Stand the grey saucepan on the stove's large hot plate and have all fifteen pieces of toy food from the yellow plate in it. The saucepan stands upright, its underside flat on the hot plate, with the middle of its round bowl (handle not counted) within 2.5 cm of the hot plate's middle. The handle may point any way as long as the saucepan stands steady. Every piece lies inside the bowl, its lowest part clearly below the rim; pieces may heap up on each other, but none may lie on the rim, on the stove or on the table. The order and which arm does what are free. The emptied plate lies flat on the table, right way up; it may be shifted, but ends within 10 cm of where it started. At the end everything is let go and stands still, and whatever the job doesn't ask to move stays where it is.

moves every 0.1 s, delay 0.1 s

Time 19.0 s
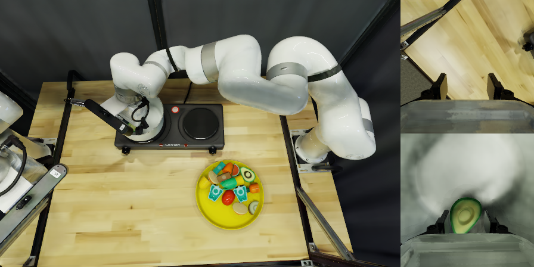C566 R442694340486597479581499441054 L405655277500600500556500583059

R503451498501501501500
R510458494501502500500
R526472485502506499513
R538483480504510498513
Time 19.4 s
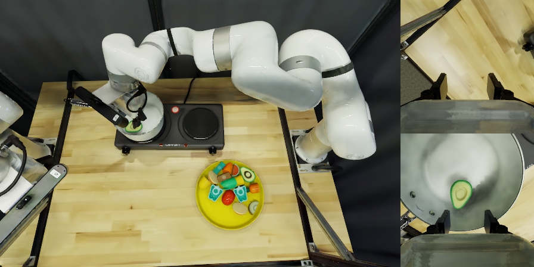C566 R445679338485597481579500438056 L405655277500600500556500583059

R550496474505511495509
R553503473505512495500
R555515471504513494500
R554521472504513494500
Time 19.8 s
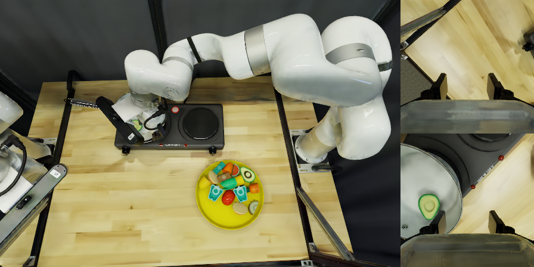C566 R465679327489599490565500424067 L405655277500600500556500583059

R553529473504513494500
R551533475504513494500
R547535477504511493500
R542534479503510494500
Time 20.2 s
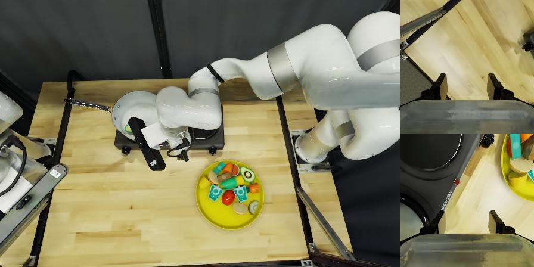C566 R486691316496600498547500412067 L405655277500600500556500583059

R531526485501506497500
R522518491
R510508496
R504503499
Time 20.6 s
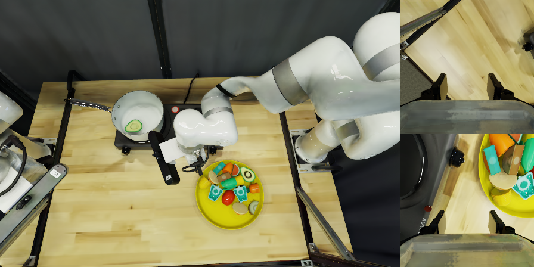C566 R498701310499600500540500408067 L405655277500600500556500583059

hold
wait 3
R506502494
R513504489
R525509481
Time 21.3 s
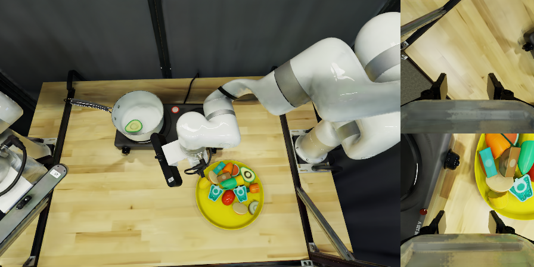C566 R500702309499600500540500408067 L405655277500600500556500583059

R533512474
R531517477
R524520483
R514519492
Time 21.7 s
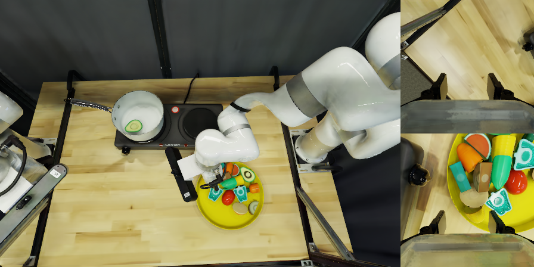C566 R511707299499600499540500408067 L405655277500600500556500583059

R506515498
R502513500
R501512501
R501512501
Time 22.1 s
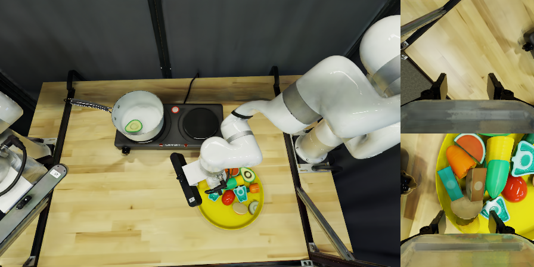C566 R513713298499600500540500408067 L405655277500600500556500583059

R501512501
R501508501501500499460
R501503501501500499460
R500500500500500500460
